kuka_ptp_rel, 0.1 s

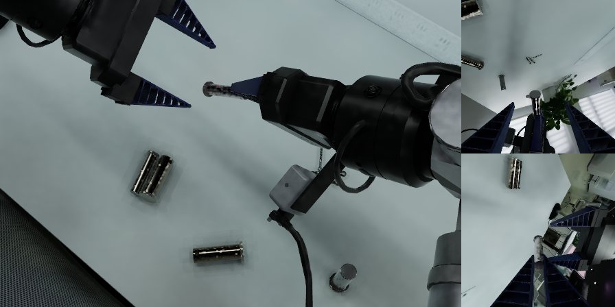R joints -50 -35 27 -67 -102 73 77, 436 -13 192, -8 82 -56, -46 47 75, 14. L joints -25 38 -18 -111 62 63 -44, 426 48 184, 39 -63 -67, 92 27 28, 75. Camera 177 -207 717, 33 27 -91, 63 -78 0

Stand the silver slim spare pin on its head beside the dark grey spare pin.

R: PTP_REL {A1 -1.17, A2 -1.19, A3 0.47, A4 0.70, A5 0.49, A6 2.30, A7 -2.53}
R: GRIP(0.0)
L: PTP_REL {A1 -0.97, A2 0.24, A3 -0.57, A4 -0.57, A5 -1.11, A6 2.28, A7 -2.01}
L: GRIP(81.7)
